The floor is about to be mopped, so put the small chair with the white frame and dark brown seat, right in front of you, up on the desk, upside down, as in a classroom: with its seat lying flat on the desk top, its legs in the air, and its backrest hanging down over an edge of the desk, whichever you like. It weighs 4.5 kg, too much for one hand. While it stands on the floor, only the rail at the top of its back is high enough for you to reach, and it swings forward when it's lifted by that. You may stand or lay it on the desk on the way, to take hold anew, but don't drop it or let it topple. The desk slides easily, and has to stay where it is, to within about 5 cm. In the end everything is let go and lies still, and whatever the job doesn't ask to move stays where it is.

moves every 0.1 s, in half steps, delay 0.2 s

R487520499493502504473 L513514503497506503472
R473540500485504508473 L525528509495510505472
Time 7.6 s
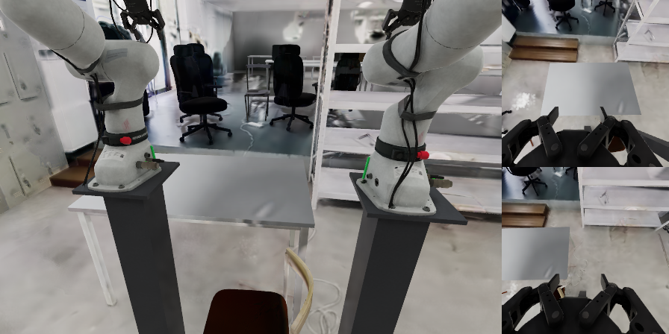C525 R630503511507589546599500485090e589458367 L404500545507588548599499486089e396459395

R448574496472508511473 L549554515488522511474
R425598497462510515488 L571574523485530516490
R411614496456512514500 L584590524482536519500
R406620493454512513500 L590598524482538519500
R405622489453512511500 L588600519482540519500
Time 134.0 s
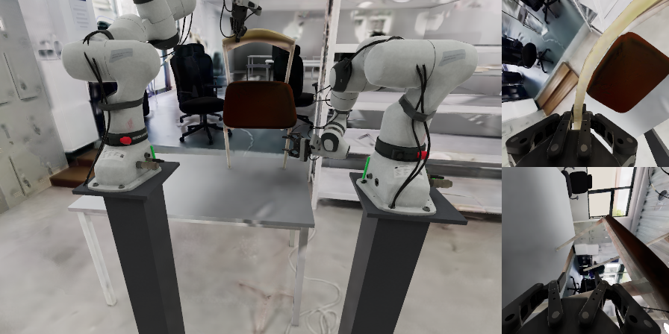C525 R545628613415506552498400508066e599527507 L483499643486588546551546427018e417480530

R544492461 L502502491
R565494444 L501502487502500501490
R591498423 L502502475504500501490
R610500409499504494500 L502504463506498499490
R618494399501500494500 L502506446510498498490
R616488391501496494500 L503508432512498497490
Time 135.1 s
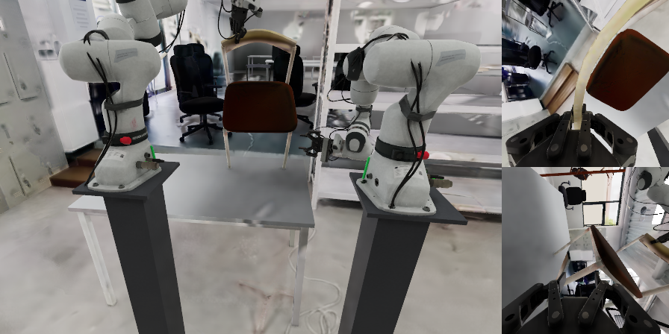C525 R566617595409497541504400503066e612516508 L483500626484584553548553430018e398479530

R533448447500466500500 L504526384524498490490
R533460455500470500500 L507528390526498488490
R532470460500472500500 L513524394525498484490
R531482464500478498500 L524516400528500479490
R528490469500482498500 L531502404530500477490
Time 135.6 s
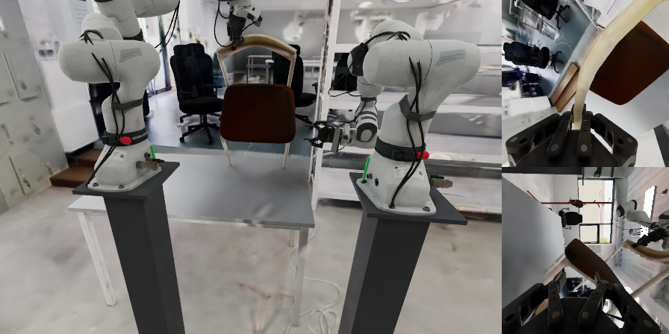C525 R569603589402493519507400500066e615512507 L478510602479576561545563436019e383479527

R524500472498486499500 L536490407533502476490
R500500500500500500500 L500500500500500500479
R500500500500500500500 L500500500500500500478
R500506498 L517458521506498490476
R505510495 L540406548516498480474
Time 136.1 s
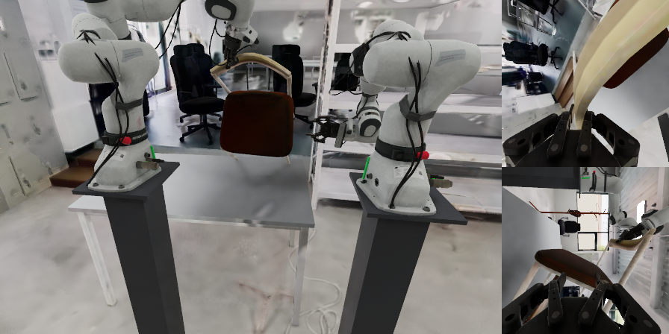C525 R570597588401491512509400499066e616512507 L470532585470577557535564432027e375481525

R508514492 L563348576526496469471
R510516491 L583296600533498464470
R510516491 L599258608540498458469
R510516491 L623204632550498451469
R510516491 L650138669559500445470
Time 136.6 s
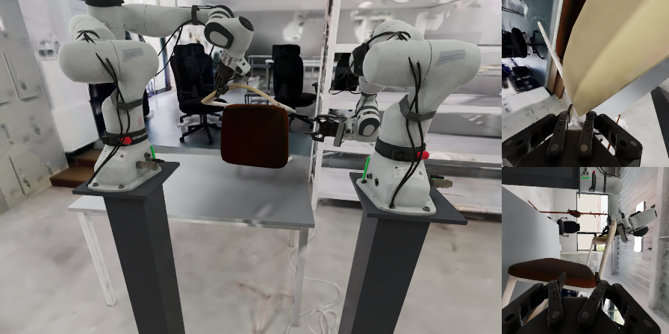C525 R570597588401490512509400498066e616512507 L457563574457580542526555421029e373484526

R508516490 L665106698571502443483
R506514492 L681090705572504440494e559430497
R501510494 L639172648556504458500e560440501
R498504499 L584328569532500480500
R496502501 L555442532519498494500
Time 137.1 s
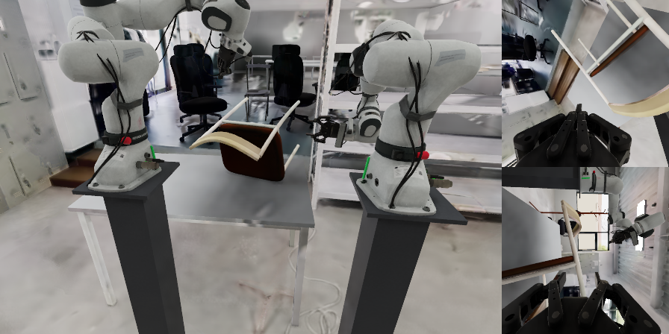C525 R571598587401492513508400500066e616512507 L469525593474579556539561431000e372483525

R497500503 L544480523514498497500
R496500501 L536476524513498495500
L534462525515498492500
L531458519512498491500
L524468513508498492500
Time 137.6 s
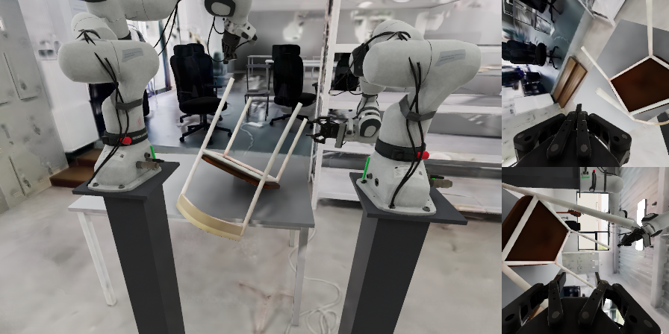C525 R571599587401492513508400500066e616512507 L473522595474576560539565434000e376479525

L513480505505500495500
L503492503
hold
L496504499
L496504499
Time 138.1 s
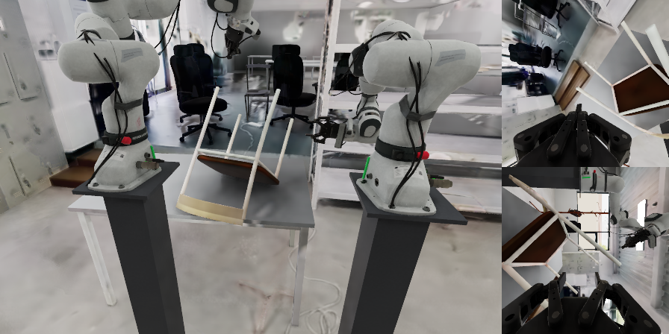C525 R571599587401492513508400500066e615512507 L476517597476574562541566437000e378479526

L496504499
R495500495506502501500 L481500488492494508540
R488500491510502500500 L467498475485488516540
R478502483518506498500 L448498454475480524540
R468502477522506499500 L440496436464476531540
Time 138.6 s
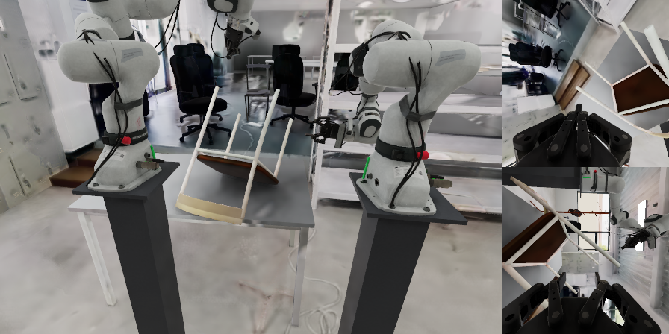C525 R570599587401492513508400497066e615512507 L474518597474574561541566437014e379479526

R458498471528510498500 L428494418455470537540
R451492466532512497500 L421490405448468543527
R446488463536512496500 L415488401445466546515
R444484462538514495500 L413490401443464546500
R444484462540514495500 L416490402443464546500
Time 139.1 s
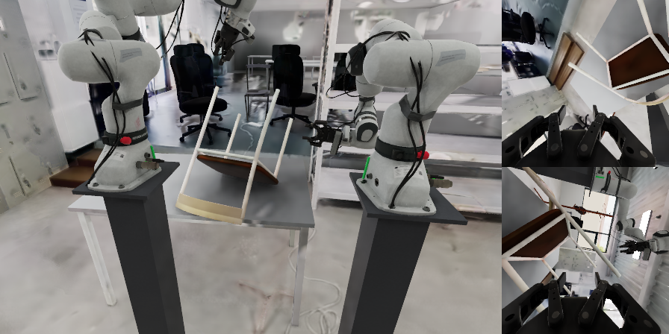C525 R564602581402489516507403477066e612511508 L460520583449579534541557429066e385476527

R443486460540516495500 L416488402442462544500
R443488460538516495500 L421484405444460544500
R442488460538516495500 L425480408444460544500
R442488462538516495500 L431474415444460542500
R442488462539514493500 L434468421444460542500
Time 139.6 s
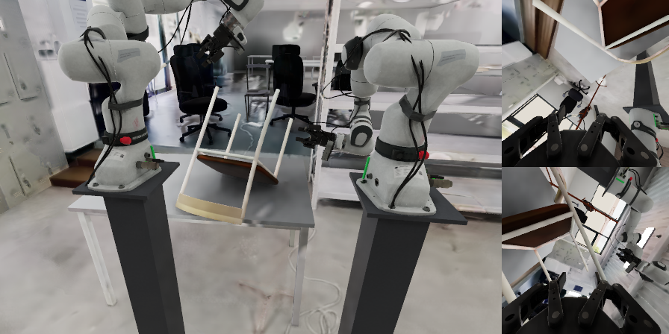C525 R555603573403485521503413450066e607507508 L442520567425566494544543422066e394475528

R440488463539514493500 L438464428444458542500
R440486463539514493500 L440460434446456541500
R430480471534512496500 L441460442447454539500
R421476479530510497500 L441458448449454538500
R422472491520506497500 L441460458451452536500
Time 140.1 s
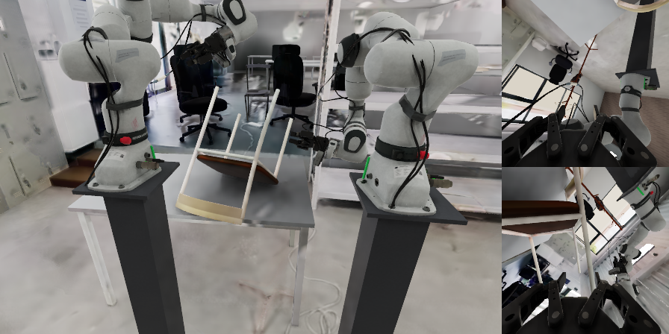C525 R545604566405482525495430429066e603505508 L428518554418535455555531423066e398479530

R426470501512504497500 L442462464453450536500
R440472508505502497500 L446470471456446533500
R449476512 L448476477460442532500
R461478511 L454488486466438530500
R469482509 L459496493470436531500
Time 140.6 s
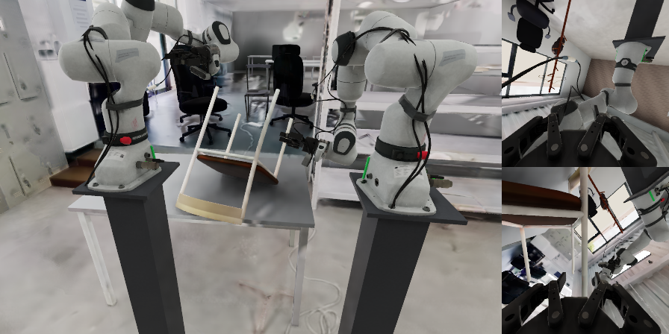C525 R533602565406479525493437422066e598505508 L416516547434500425573526436066e396483532

R477484507 L474508502476434530500
R483486506 L486518509480434529500
R487488505 L501532520486434528500
R487488505 L513544528490434527500
R488486503 L524556540494434528500
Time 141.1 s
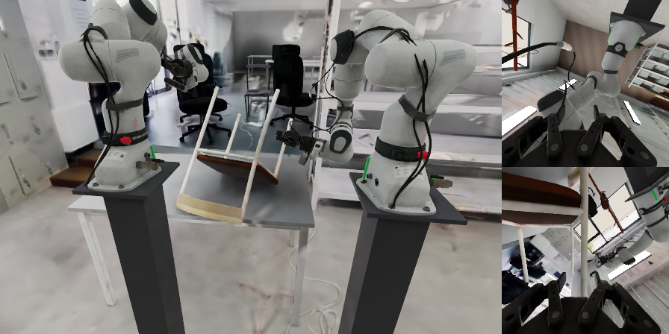C525 R530601566406479525493438422066e597503508 L407520546475475407587535467066e390487532

R494488501 L528566549496434528500
R500492500 L530578561496434528500
R504498499 L532586568496434528500
R506502501 L535598582498434527500
R506504501 L538604592500432525500
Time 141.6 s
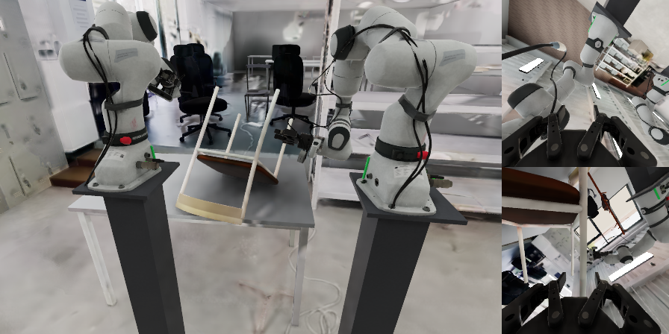C525 R528599566405481526492437423066e596501507 L410532553523473407584553505066e385494533

R505502503 L540608602501434522500
L539608608503434520500
L538606612504438518500
L537606615504440516500
L537604617506444515500
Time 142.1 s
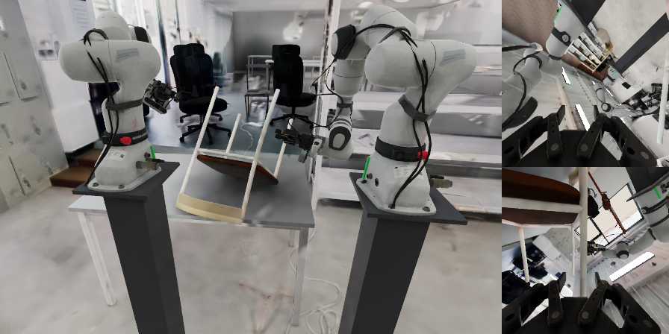C525 R529599566405481527491437423066e597500507 L416554570564482425564566539066e378503533

L537604615507446513500
L534606613509446512500
L534608611511448512500
L531598600510452508500
L528586586510458506500
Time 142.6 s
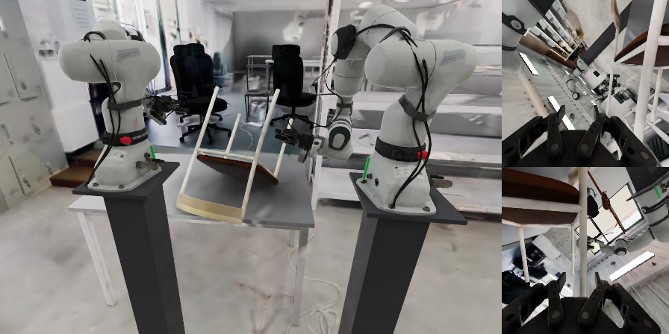C525 R529599566405481526491437423066e597500507 L422576590587497451537570562066e375510532

L526570568511464502500
L523556554510470500500
L520540543510476498500
L516530535507478496500
L512514526505484495500
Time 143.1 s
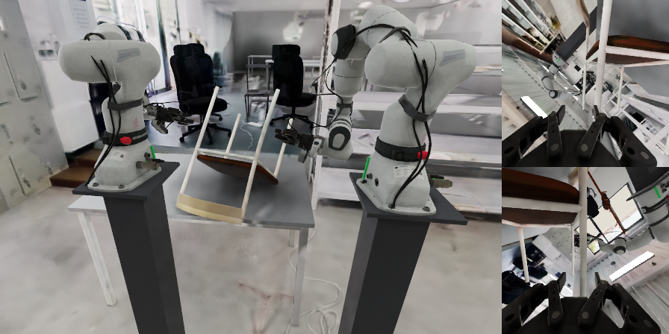C525 R529599566405481526491437423066e597500507 L425593601595507469518568571066e374514532

L510502518504488493500
L509494514504490491500
L509492514502492491500
L509492512502492491500
L509492512502492491500
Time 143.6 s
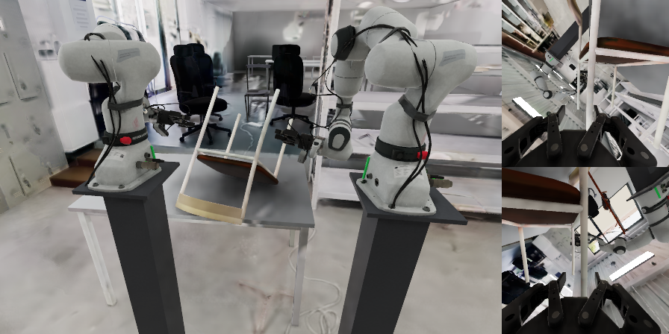C525 R529600566405481526491437423066e597501507 L426596603596509473514567573066e374514532

L509494510503494493500
L505496505501496496500
hold
hold
hold
